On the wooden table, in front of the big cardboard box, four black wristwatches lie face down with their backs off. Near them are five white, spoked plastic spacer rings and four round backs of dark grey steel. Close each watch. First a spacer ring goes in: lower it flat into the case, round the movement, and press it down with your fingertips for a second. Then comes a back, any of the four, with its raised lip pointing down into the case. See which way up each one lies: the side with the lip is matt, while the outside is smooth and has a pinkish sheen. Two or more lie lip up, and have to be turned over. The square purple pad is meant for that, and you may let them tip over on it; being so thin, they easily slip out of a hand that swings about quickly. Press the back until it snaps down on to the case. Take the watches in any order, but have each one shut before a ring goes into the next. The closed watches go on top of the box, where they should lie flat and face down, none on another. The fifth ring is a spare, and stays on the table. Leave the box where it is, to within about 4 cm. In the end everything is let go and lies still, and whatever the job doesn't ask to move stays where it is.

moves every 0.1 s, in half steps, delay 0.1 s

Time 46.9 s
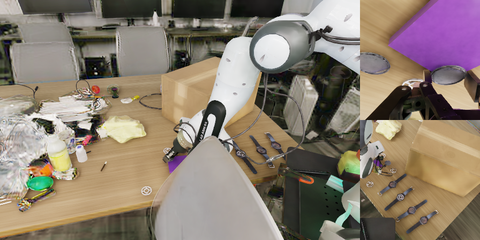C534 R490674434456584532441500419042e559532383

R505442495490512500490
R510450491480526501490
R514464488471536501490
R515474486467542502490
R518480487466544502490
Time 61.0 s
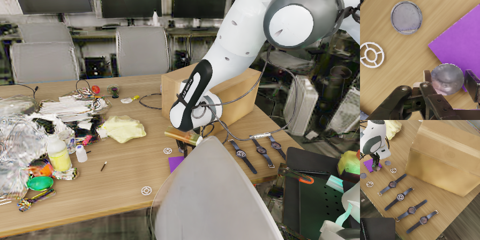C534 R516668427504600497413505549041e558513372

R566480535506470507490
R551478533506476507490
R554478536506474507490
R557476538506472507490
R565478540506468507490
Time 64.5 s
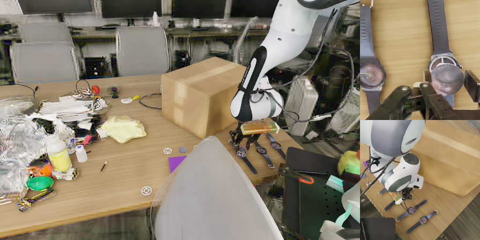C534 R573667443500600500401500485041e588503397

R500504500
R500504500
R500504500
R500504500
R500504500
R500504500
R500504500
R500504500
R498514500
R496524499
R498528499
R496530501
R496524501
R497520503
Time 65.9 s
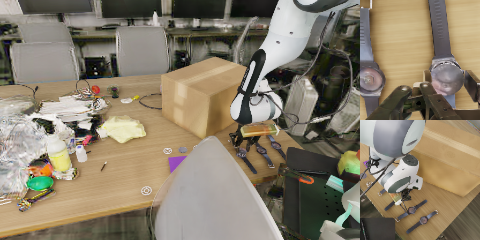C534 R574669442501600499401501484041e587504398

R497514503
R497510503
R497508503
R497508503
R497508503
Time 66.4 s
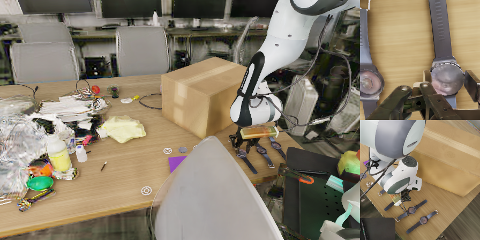C534 R574671442501600500401501484041e587506399

R497510503
R498512500
R500514500
R500518500
R500522500
R500526500
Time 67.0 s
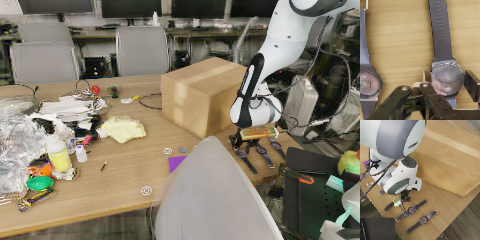C534 R574672442501600500401501484041e587507399

R500520500
R500520500
R500520500
R500520500
R500520500
R500520500
R500520500
R500520500
R500520500
R500520500
R500520500
R500520500
R500520500
R500508500500502502519
R500496500500502502519
R500496500500502500519
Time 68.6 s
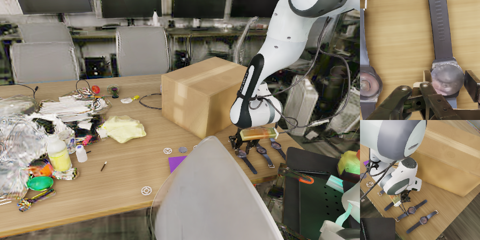C534 R573673442500600500401500484044e587507400

R500496500498502500513
R500496502509490502505
R499496504520478505500
R500504500522474505500
R506512492517476504500
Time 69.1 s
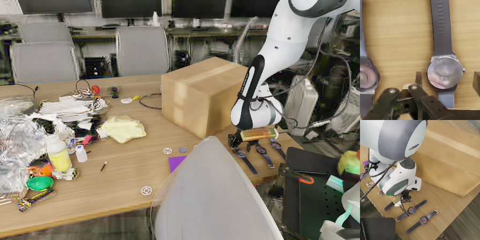C534 R572672444499600506402500480060e587508400

R508516492513480503500
R509512494507488502500
R507506496502492501500
R508500498
R504496499
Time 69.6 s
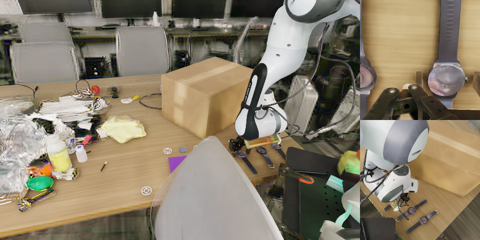C534 R573675443496599513404500471060e587511402

R504496499
R503496497
R503496497
R503496497
R503496497
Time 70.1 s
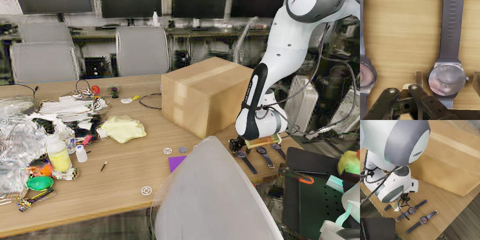C534 R573675443496599513405500470060e588511403

R503496497
R501496498
R500496498
R500494500
R500494500
R500494500
R500496500
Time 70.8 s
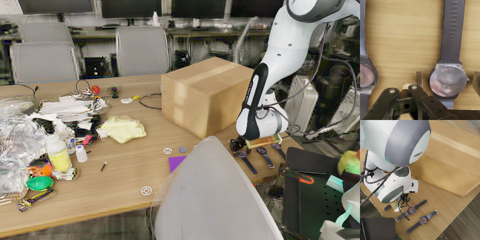C534 R573675443496599513405500470060e588511403

hold
hold
hold
hold
R500502500500500500460
R500500500500500500460
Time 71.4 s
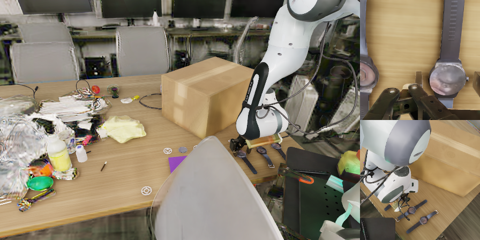C534 R573675443495599513405500470060e588510402

R500500500500500500460
R500500500500500500460
R500502500500500500460
R500500500500500500460
hold
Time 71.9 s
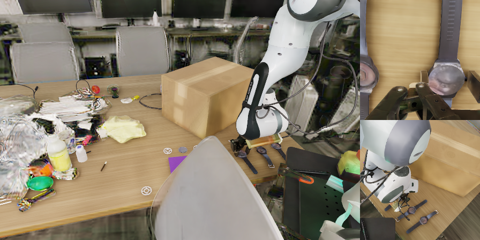C534 R573674443496599513405500470048e588510402

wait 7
R500488500
R500476500
R500450500
R502428500
R507394494500498498490
R514366490497496497490
R521344485497492497490
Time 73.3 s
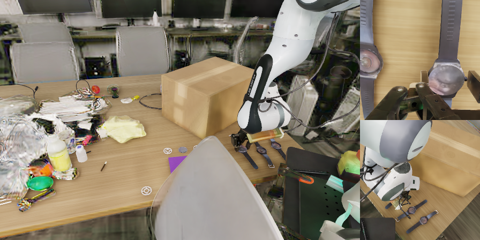C534 R573666444495599514405499469048e591502398

R522330480497490497490
R523326476498490499490
R522324474498490499490
R514326482498490499490
R506326490498490500490
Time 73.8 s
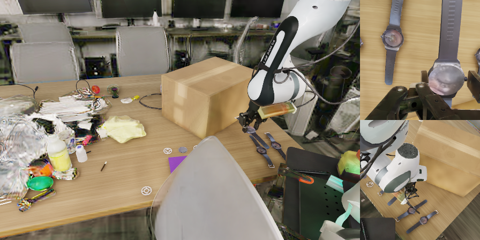C534 R577638443495599513407501464048e599481381

R487334515498492500490
R472344536499494502490
R460376555499496502490
R452406572500496502490
R448430581
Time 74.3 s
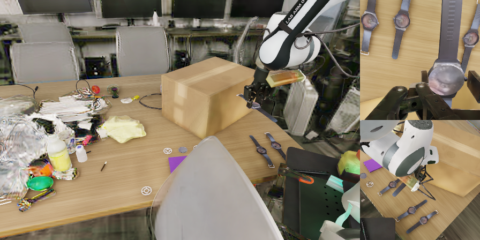C534 R575611448494599512409500458048e612468364

R459458566
R454474571500494498490
R448484581500494498490
R437490594500494498490
R442496580
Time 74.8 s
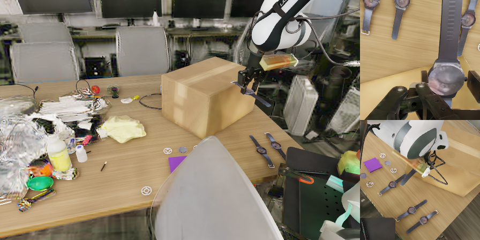C534 R570602458494599513410500456048e611468364

R436502582498494499490
R432506585498494500490
R424506595498494500490
R435508580
R436510584498496500490
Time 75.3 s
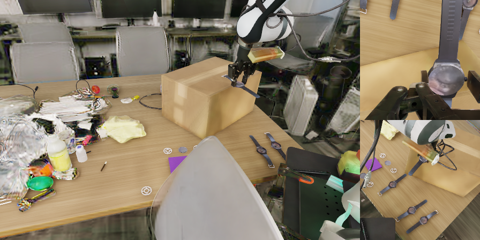C534 R562600470494599513412501453048e604473371

R433510589498494500490
R427510596496494501490
R435510580497494503490
R432512583497494503490
R430514585499494502490
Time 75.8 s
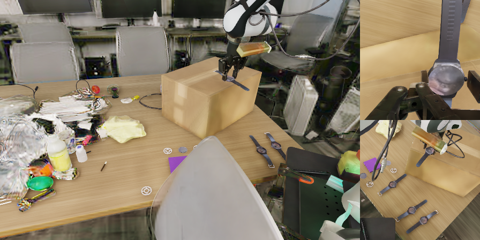C534 R555600483494599513413501450048e598479379

R422514593499494502490
R432514574499494502490
R428516577497494503490
R425518580497494503490
R417516590497492503490
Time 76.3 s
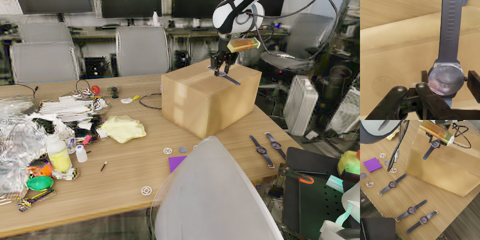C534 R548599495494599513415502448048e593487387

R428518575497494503490
R424526576497494505490
R421534579497492505490
R414538587497492505490
R425556570497492505490
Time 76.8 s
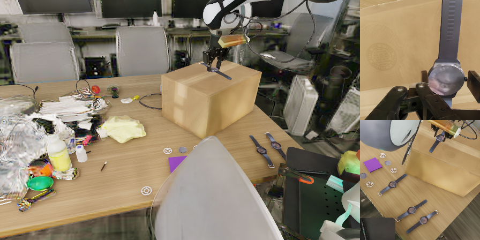C534 R540599508494599512416502446048e589499395

R436576551499494504490
R448582529499496504490
R454576513497496505490
R459562508497496505490
R460550506499496506490
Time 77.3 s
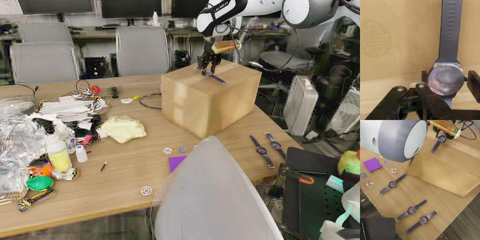C534 R536608516495599512417502445048e586512402

R462540503499496506490
R463536501499496506490
R461530501499496506514
R463526499499498506512
R463520499499498506512
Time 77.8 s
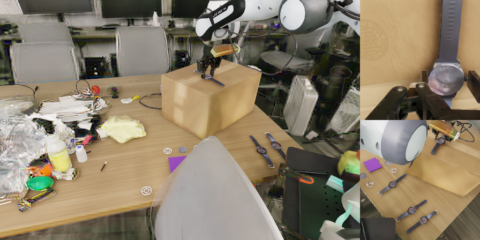C534 R536612516496599511417503444048e586515403

R465516498499498506507
R465504498499498506500
R466494496499498506500
R468464494498498507500
R469436489497498505500
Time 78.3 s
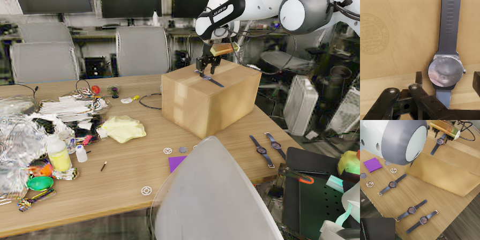C534 R535610517495599513417503444060e586515403

R472444486495498505500
R473464482495498503500
R475492481495498503500
R477512481
R477520483
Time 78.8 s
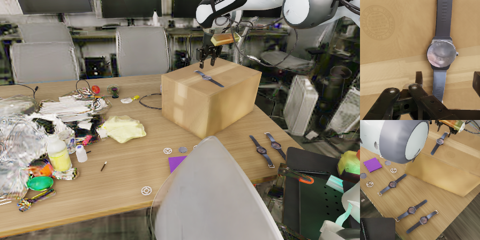C534 R534600518493599513417502444060e587512402

R475522483
R476520485
R479516491
R486510495
R494502501
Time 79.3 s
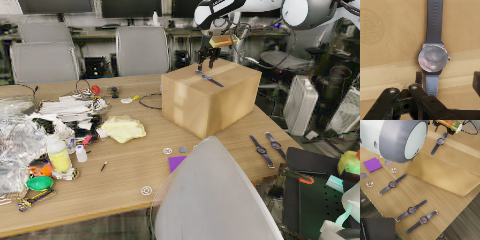C534 R532602516492599510417500444060e586513402

R499498506
R502496508
R502496508
R503498505
R503500505
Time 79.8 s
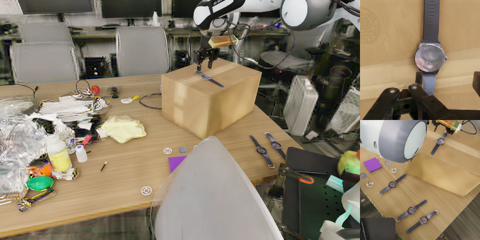C534 R531602516492599511417499443060e586513402

hold
hold
hold
hold
hold
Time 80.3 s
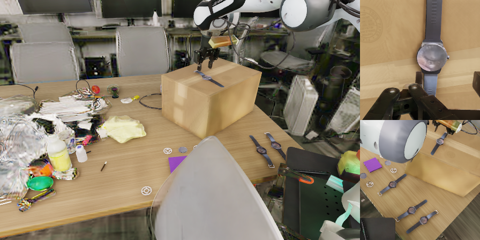C534 R531603516492599511417500444060e586513402

hold
R507500469500492500495
R512500439500486498495
R519500411500482498500
R516492416500486498500
R523486400500484498500
R529484390499480496500
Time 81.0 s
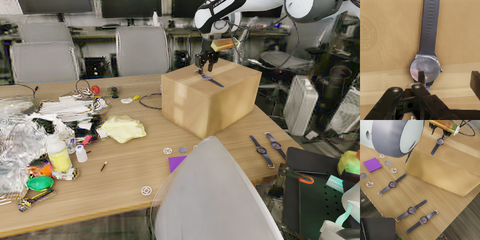C534 R532604510492599510422500437055e586507399

R534486378499478496500
R530486398499482496500
R531486393501480496500
R532486389501478496500
R532486379501476496500
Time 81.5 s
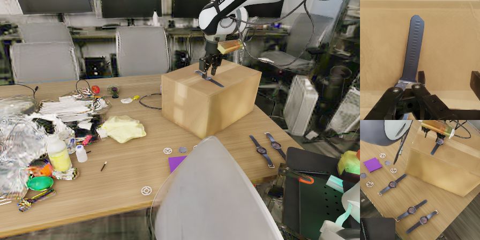C534 R535604496492599507429500430055e588495391

R526486397501480498500
R526486395503480497500
R527486392503478497500
R529488382503476497500
R521486402504480499500
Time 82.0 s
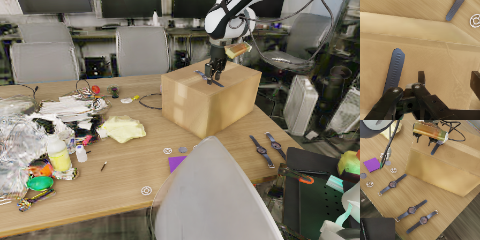C534 R538604483493600506437500423055e591486384

R521490400504480499500
R522494396504478499500
R522500388503474497500
R518496407504480499500
R516502405504478499500
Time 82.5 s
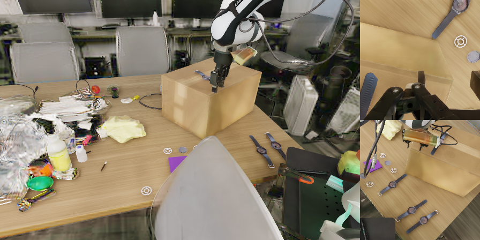C534 R541607466494600504447500415055e595479377

R516506405504476499500
R515514395504474499500
R512508415506480499500
R508514416506480499500
R506520416506478499500
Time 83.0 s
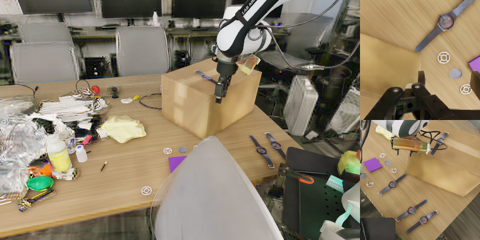C534 R543611452495600502457500410055e597476372

R504528408504474499500
R505520427504478501500
R501526430504478501500
R499532430504476501500
R496544425504474499500
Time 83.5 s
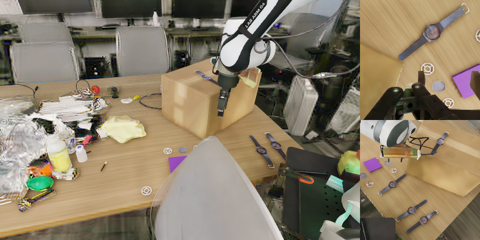C534 R544619440496600501467500406055e597475371

R495534439504480499500
R490544445506478499500
R487554448506476501500
R484566444504474499500
R487552454504480499500
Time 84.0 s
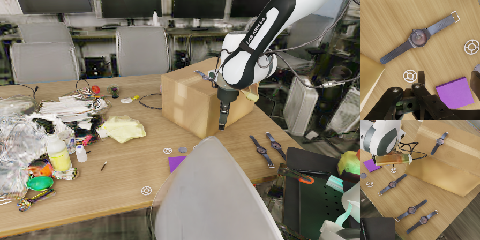C534 R543628430497600501478500402055e593477371

R485558456502478500500
R481562457502476501500
R480570453502474501500
R482554461504480501500
R482558459504478501500
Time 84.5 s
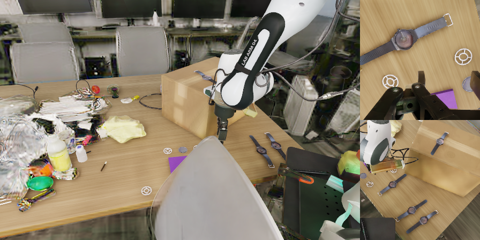C534 R541639423499600500489499401055e587482375

R477562458502476501500
R474570453502474500500
R474554463502478501500
R472560464502478501500
R470564462502476501500
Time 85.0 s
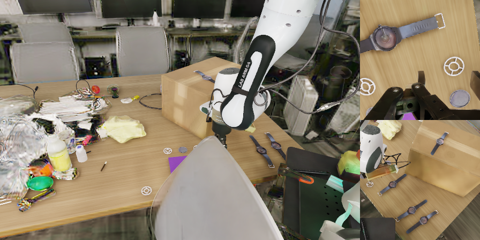C534 R540653416500600499501499400055e579491378

R470570460500476502500
R473558465500480502500
R475554475500484502500
R477548483503488503500
R479542489503490503500
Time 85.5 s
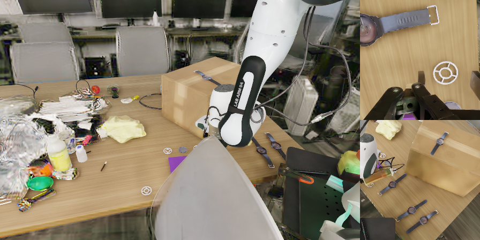C534 R538665410502600499511499401055e572499380

R481536488503492503500
R483530490503492503500
R484522492503494503500
R485518491501494504500
R485516491501494504500
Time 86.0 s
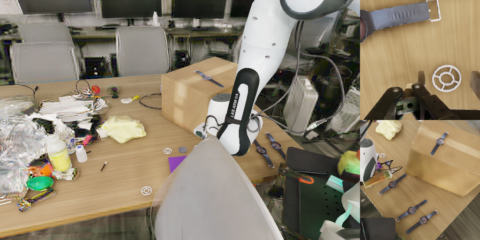C534 R537672409502600499512499401055e568506381

R486508493501494504500
R486508493501494504500
R485510491501494506500
R487506491503494505500
R487502491501496504500
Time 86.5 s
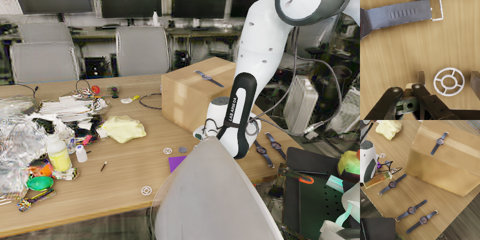C534 R537675410502600499513499401055e567508382

R487498491501496504500
R487494491501496504500
R487494491501496504500
R487494491501496504500
R487494491501496504500
R487494491501496504500
R487494491501496504500
R487494491501496504500
R487494491501496504500
R487494491501496504500
R487494491501496504500
R487492491501496504460
R487492491501496504460
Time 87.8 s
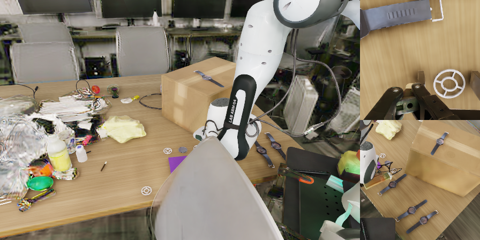C534 R537676410502600499513499401054e567509382

R487494489501496504460
R489496480499494502460
R489498474499494502464
R489498474499494502464
R492486475499496502464
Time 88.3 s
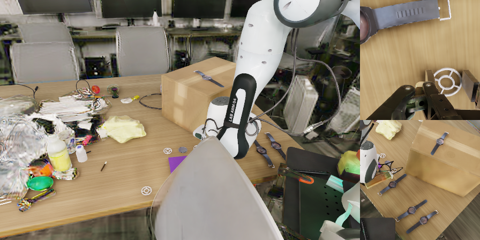C534 R536675411501600500514500401036e567509382

R493472479
R500500500500500500490
hold
R503500503
R503500503
